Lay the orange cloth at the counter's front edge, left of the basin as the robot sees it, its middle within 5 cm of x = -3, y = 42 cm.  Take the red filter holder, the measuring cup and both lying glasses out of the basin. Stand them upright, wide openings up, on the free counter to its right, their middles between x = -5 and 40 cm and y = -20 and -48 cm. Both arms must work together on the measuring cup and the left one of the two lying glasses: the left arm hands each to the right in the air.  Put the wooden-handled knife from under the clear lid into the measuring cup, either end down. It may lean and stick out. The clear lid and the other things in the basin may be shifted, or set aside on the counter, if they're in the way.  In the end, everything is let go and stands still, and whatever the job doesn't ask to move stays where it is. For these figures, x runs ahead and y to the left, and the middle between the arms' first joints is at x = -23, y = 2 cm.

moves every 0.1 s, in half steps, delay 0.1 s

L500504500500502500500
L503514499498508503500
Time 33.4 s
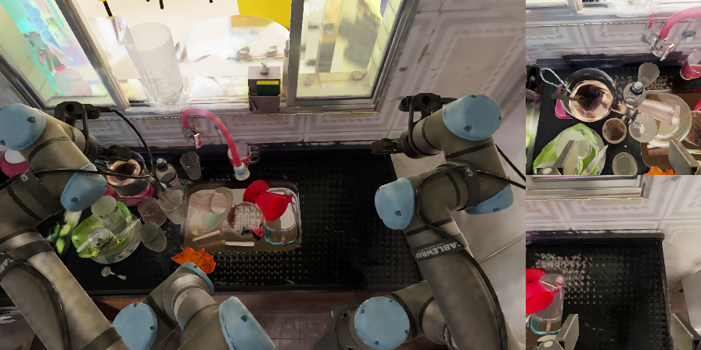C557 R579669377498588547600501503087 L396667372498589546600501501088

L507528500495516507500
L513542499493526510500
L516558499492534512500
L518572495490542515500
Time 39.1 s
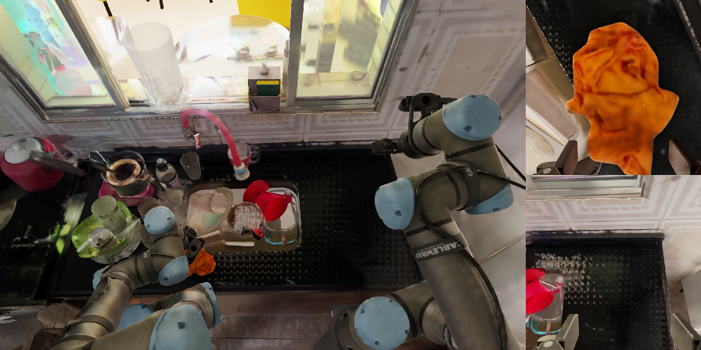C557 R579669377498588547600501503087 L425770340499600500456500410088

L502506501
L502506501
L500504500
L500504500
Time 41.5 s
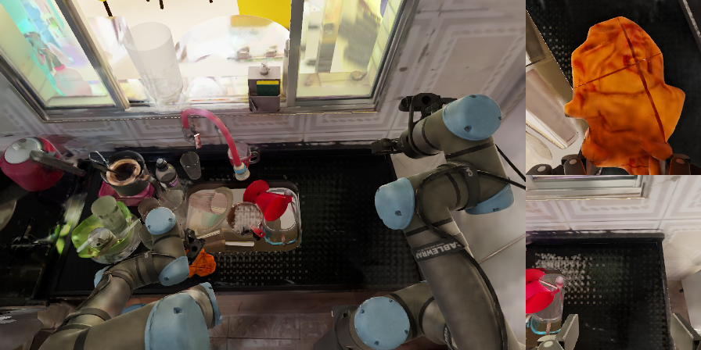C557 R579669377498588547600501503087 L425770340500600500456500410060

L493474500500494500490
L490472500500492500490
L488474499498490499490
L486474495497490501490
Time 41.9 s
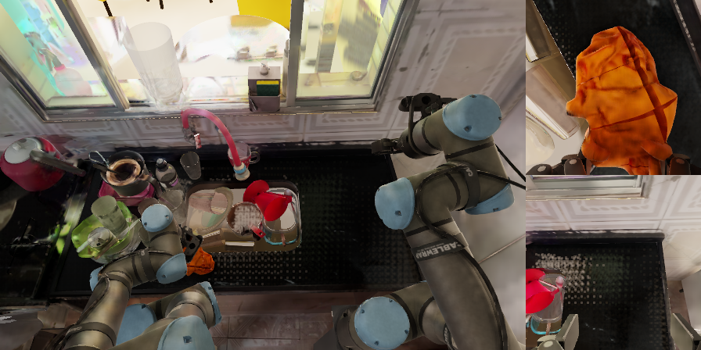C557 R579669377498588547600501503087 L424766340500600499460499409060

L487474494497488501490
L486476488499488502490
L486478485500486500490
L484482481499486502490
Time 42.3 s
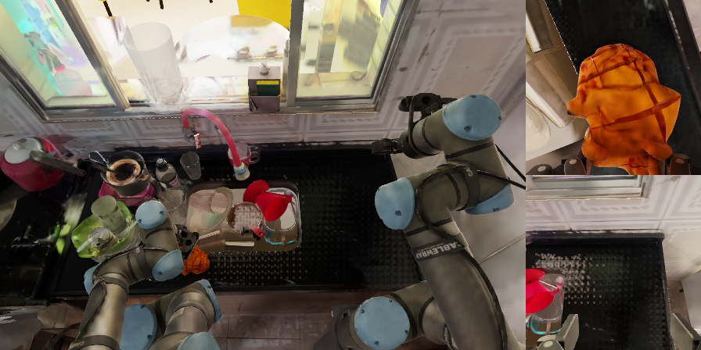C557 R579669377498588547600501503087 L422761338500600498467498406060

L485484480497486501490
L486486478497486501490
L486486478497486501490
L486486478499486502490
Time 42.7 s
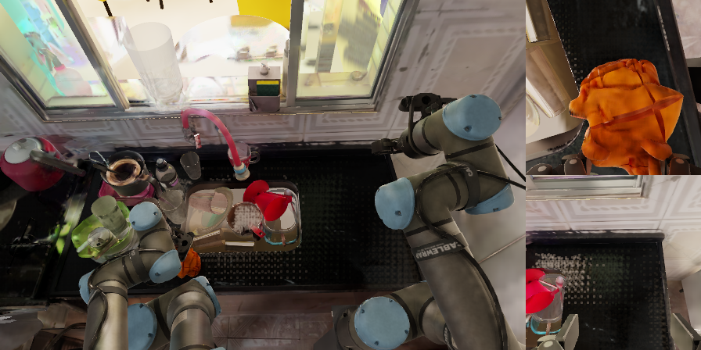C557 R579669377498588547600501503087 L419759334500600496475496403060

L486486478499486502490
L486486478499484502490
L485488475497484501490
L484488477497486501490
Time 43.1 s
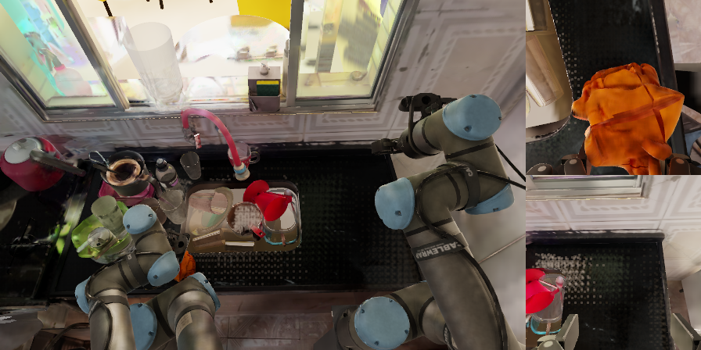C557 R579669377498588547600501503087 L417756330500600495485495401060

L482488480497486501490
L479488481497486501490
L476490481499486502490
L474492485499490502490
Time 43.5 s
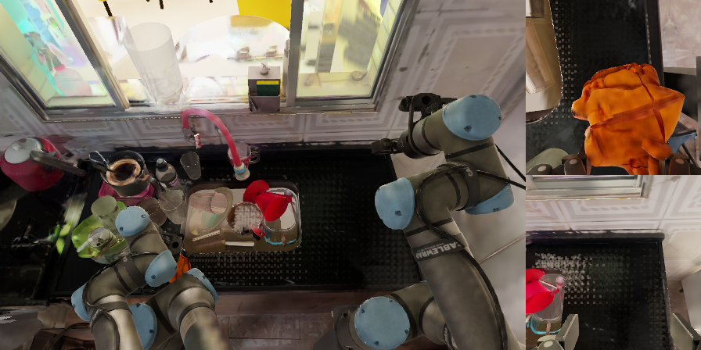C557 R579669377498588547600501503087 L413754326500600493494493400060

L475494487499490502490
L472498491498492499490
L471498492500492500490
L469500496
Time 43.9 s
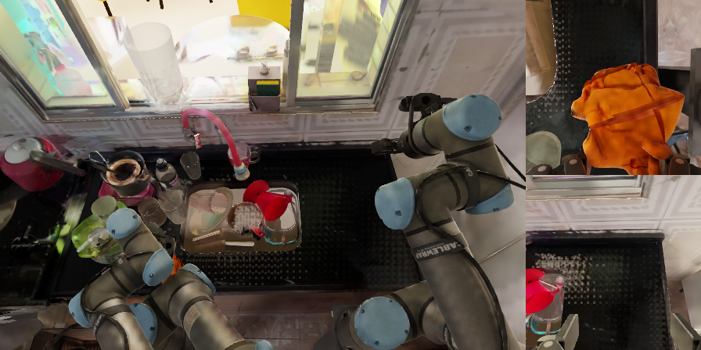C557 R579669377498588547600501503087 L408754325500600493499493400060

L471500497499494502490
L470502498
L471502497497494501490
L470502498
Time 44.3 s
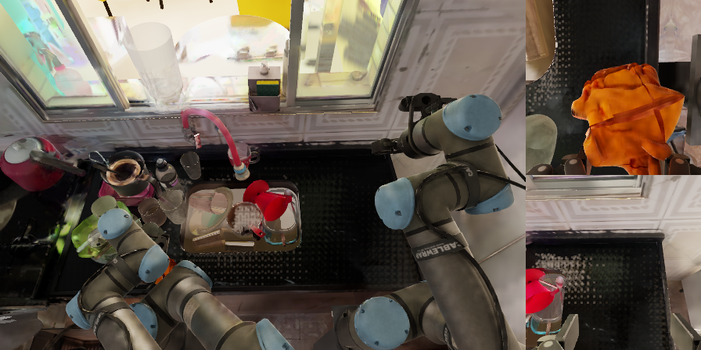C557 R579669377498588547600501503087 L403754324500600492502492400060

L470502498500496500490
L468502500
L471502500500496500490
L471504500
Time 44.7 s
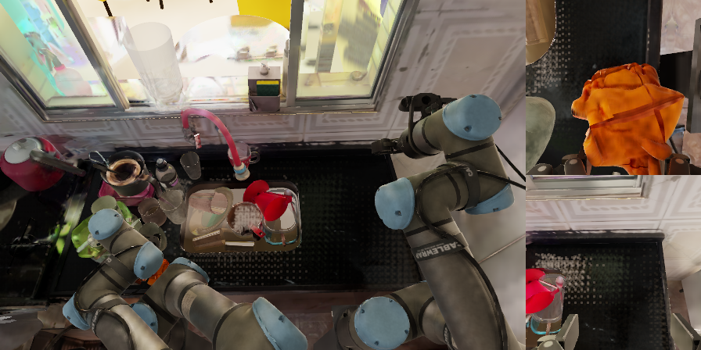C557 R579669377498588547600501503087 L398754324500600492504492400060

L471506500500494500490
L471508500
L473512501
L477516501498498499490
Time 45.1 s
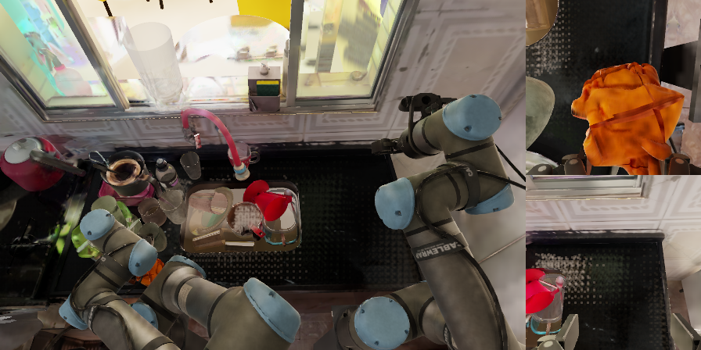C557 R579669377498588547600501503087 L392755324500600492507492401060

L479520502
L487514501
L488514499
L490514500
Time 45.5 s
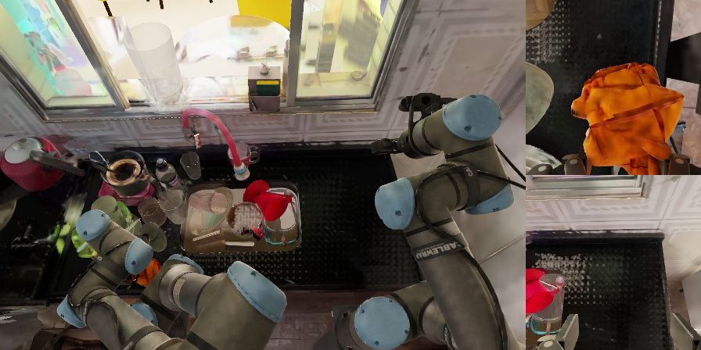C557 R579669377498588547600501503087 L389757325500600492508492401060

L490518500
L492516502
L493516500
L493514500
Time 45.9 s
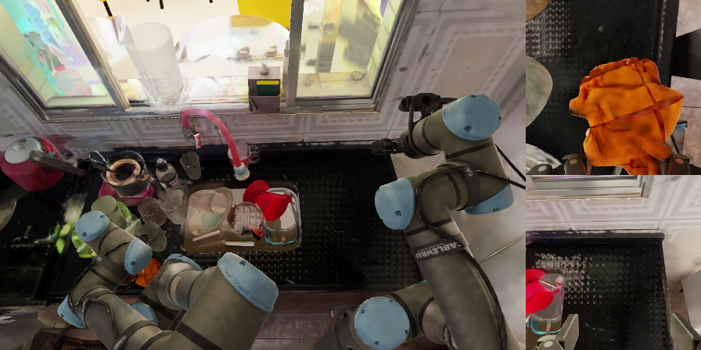C557 R579669377498588547600501503087 L387760325500600491508492401059

L494514501
L496510499
L497510501
L496508499
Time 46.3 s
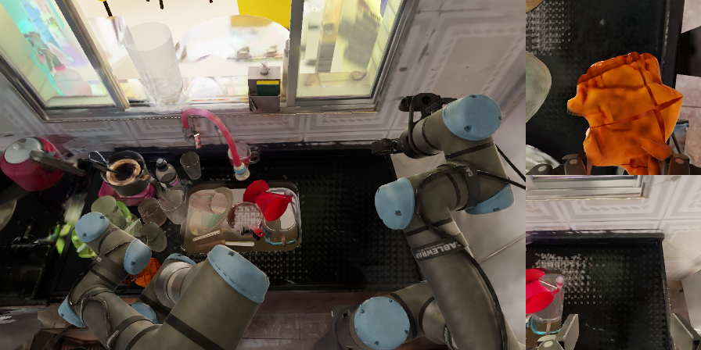C557 R579669377498588547600501503087 L386762325500600491508491401059

L496508499
L496508499
L497508501
L497508501
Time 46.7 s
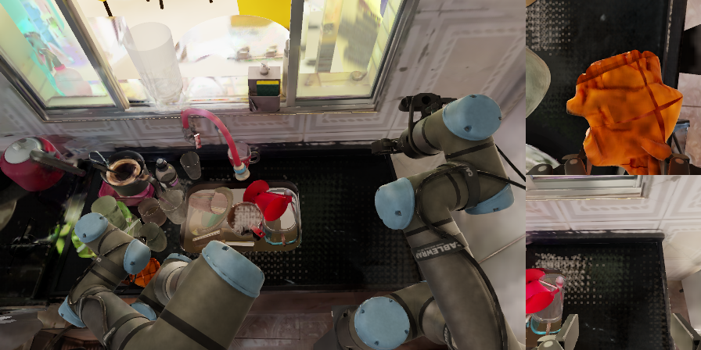C557 R579669377498588547600501503087 L385763325500600491508491401059

L498506499
L498506499
L498504499
L498506499
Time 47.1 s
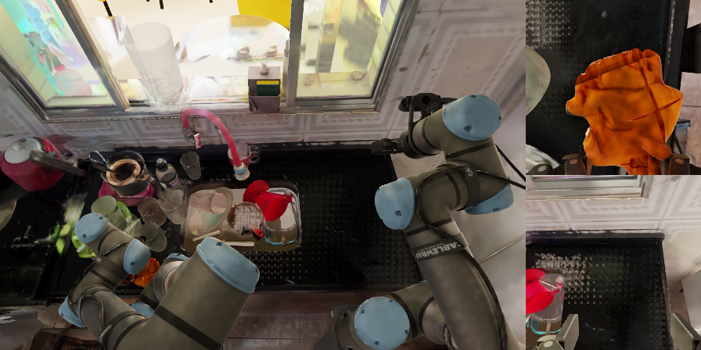C557 R579669377498588547600501503087 L385764326500600491508491401059

L498506499
L498506499
L498506499
L498506499
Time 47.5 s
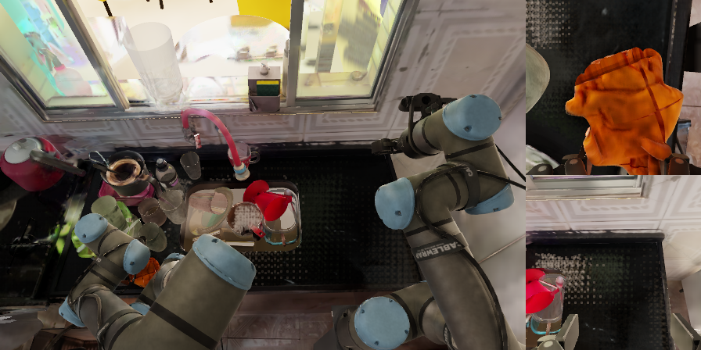C557 R579669377498588547600501503087 L384765326500600491508491401059

L498506499
L497506501
L497506501
L498506499
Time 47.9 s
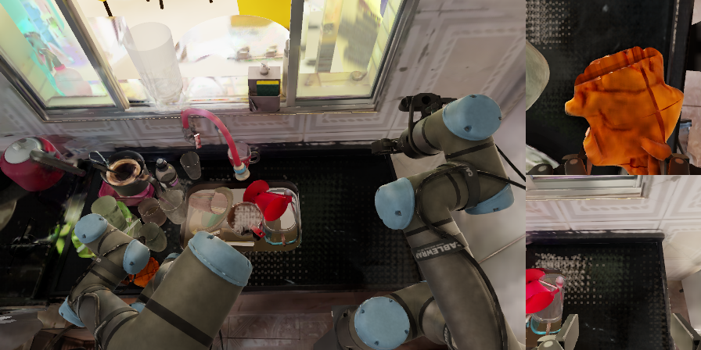C557 R579669377498588547600501503087 L384766326500600491508491401059

hold
hold
hold
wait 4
L500500500500500500515
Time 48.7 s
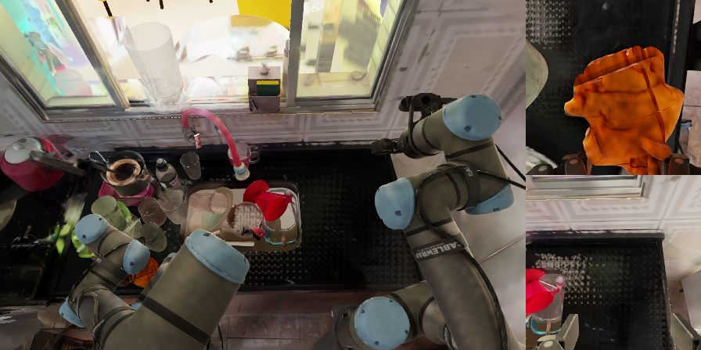C557 R579669377498588547600501503087 L384766326500600491508491401059

L500498500500500500515
L500498500500500500515
L500498500500500500509
L499488502
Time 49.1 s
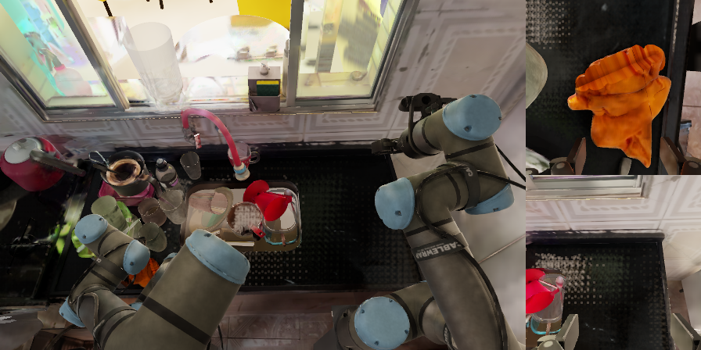C557 R579669377498588547600501503087 L384766326501600491508491401074

L499478502
L500472500
L500472500
L500470500
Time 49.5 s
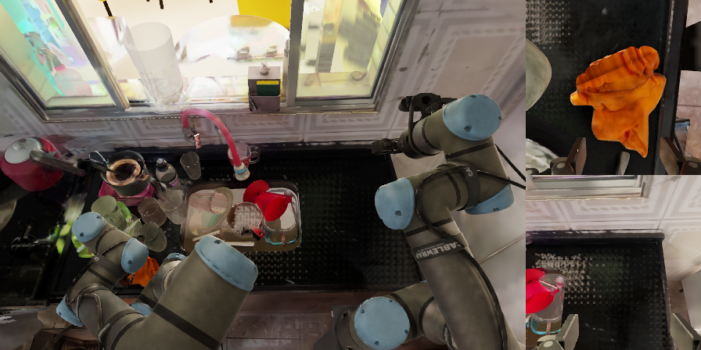C557 R579669377498588547600501503087 L384762326501600491508491401074

L499470502
L500470500
L502470501
L503470499500500500514
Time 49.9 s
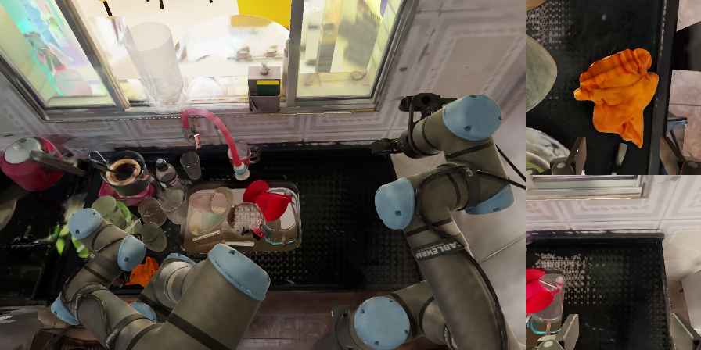C557 R579669377498588547600501503087 L384757326501600491508491401074

L504470501500500500514
L504470501500500500514
L506470502
L506472502
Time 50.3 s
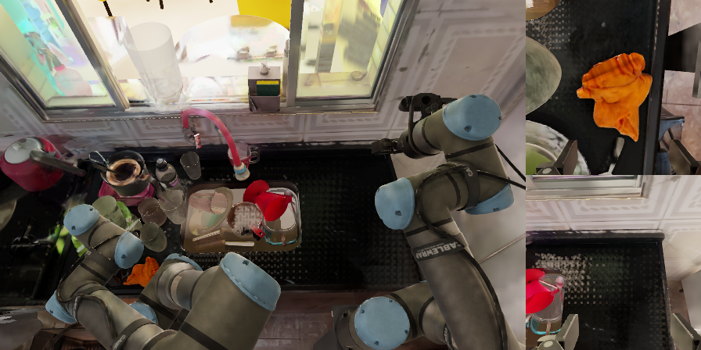C557 R579669377498588547600501503087 L385751326501600491508491401088

L509472501
L509472501
L509470501
L509472501
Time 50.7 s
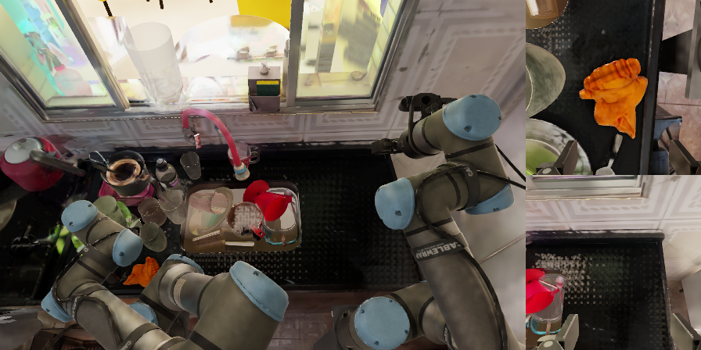C557 R579669377498588547600501503087 L386746326501600491508491401088

L510472500
L510472500
L509470501
L509470501
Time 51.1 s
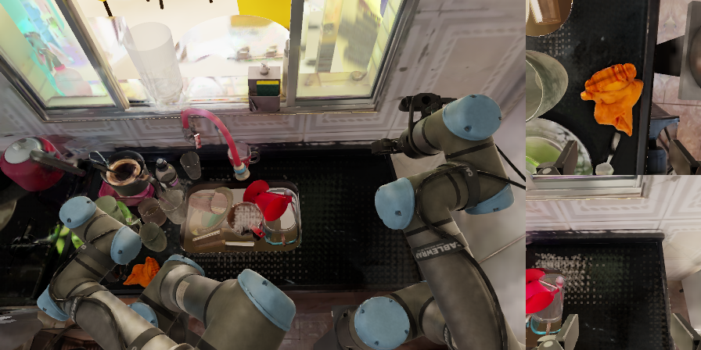C557 R579669377498588547600501503087 L388741326501600491508491401088

L509472501
L509472501
L509472501
L510470500
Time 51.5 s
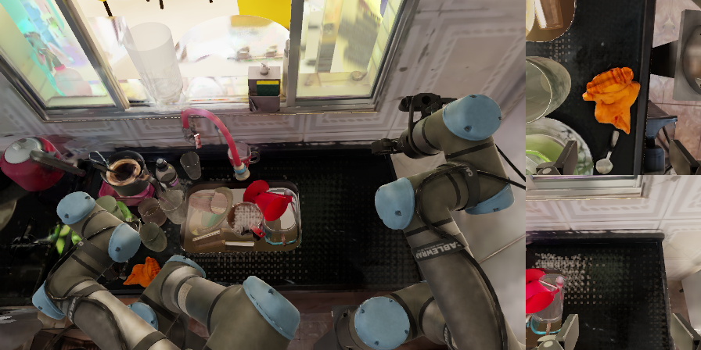C557 R579669377498588547600501503087 L390736326501600491508491401088

L510472500
L509474501
L508478503
L506486502
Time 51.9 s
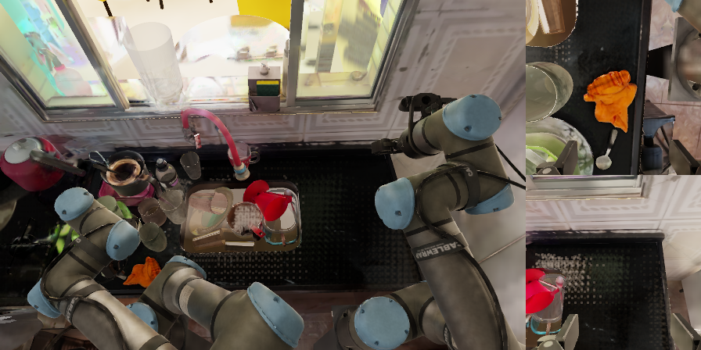C557 R579669377498588547600501503087 L391732326501600491508491401088

L504494501
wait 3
R498502503
R488510514501502503500
R472522530500502507500
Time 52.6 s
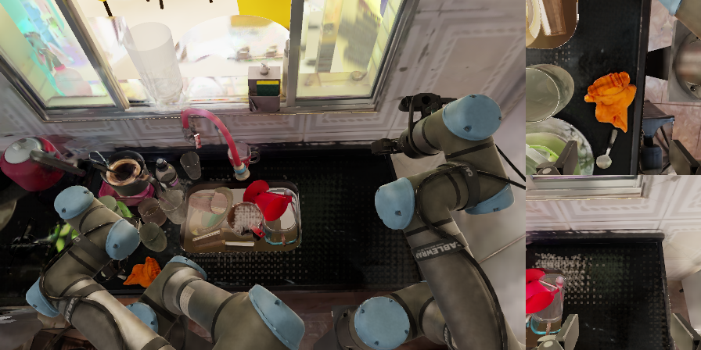C557 R578669377497588547600501503087 L392731326501600491508491401088

R457536545499504512500
R443548558499504516500
R432560567499506519500
R422572570499506523500
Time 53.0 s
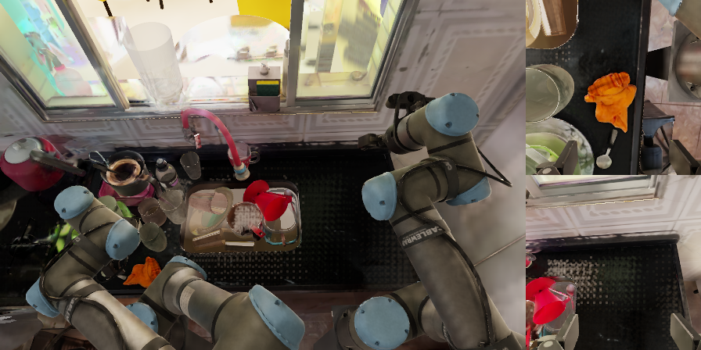C557 R569677387491588547599511500087 L392731326501600491508491401088

R412582571499506526500
R405592568498506528500
R401600563495508528500
R398608553494508530500
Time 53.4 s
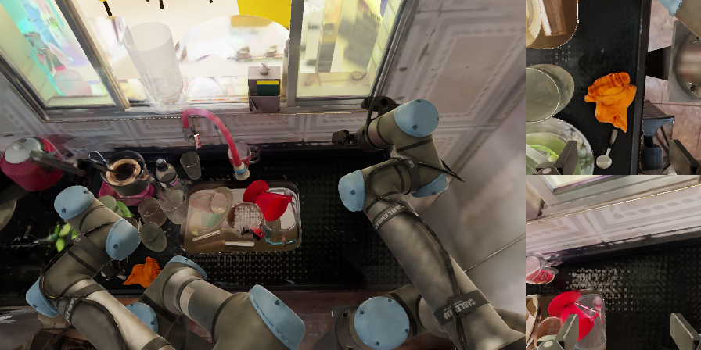C557 R552692400478585547596527496087 L392731326501600491508491401088

R398612542493508532500
R400616529492506533500
R405614515490506532500
R410614501488504531500
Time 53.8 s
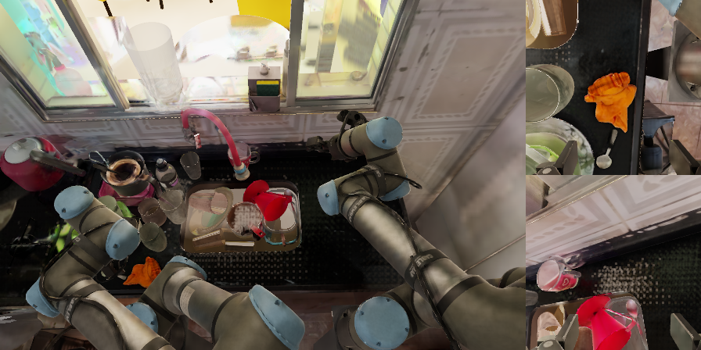C557 R534713406463581544588546490087 L392731326501600491508491401088

R414608487487504530500
R422604476485504529500
R430594464485504529500
R440586456486502527500
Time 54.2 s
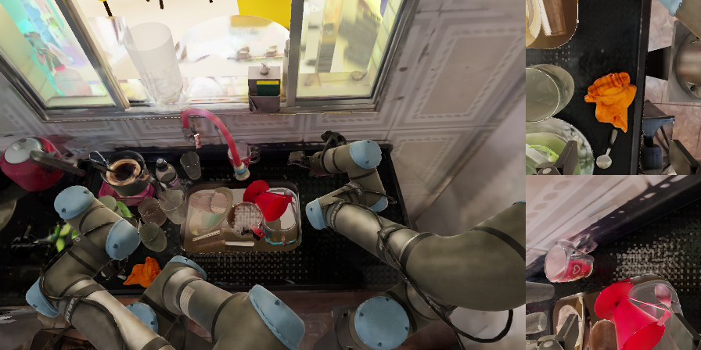C557 R519732403449577539578561483087 L392731326501600491508491401088

R447576449485502526500
R456566448485502521500
R463556448486500520500
R472546449488500518500
